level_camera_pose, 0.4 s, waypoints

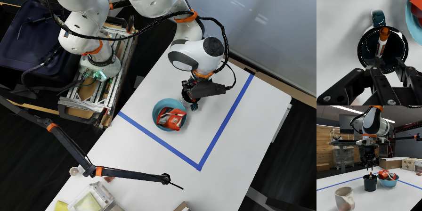R 171 845 343, 0 100 0, -99 0 -17, 30. Camera 997, 0 96 29, 100 0 0
R543711336500600500401500483030

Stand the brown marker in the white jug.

R543728332500600500402500482031
